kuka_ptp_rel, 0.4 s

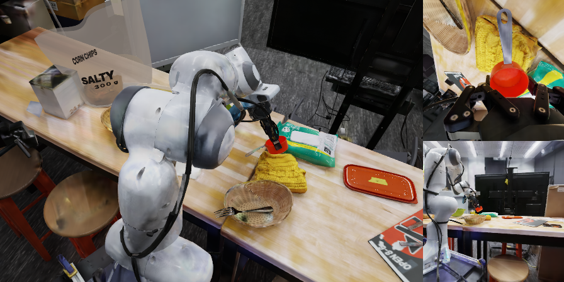R joints 22 4 0 -118 -39 108 76, 535 64 104, 9 -60 -79, 62 65 -43, 72. Camera -107 -268 828, 49 49 -72, 72 -69 2

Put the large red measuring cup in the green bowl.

PTP_REL {A1 1.80, A2 0.11, A3 2.18, A4 1.46, A5 1.36, A6 -0.82, A7 -13.94}
GRIP(32.2)
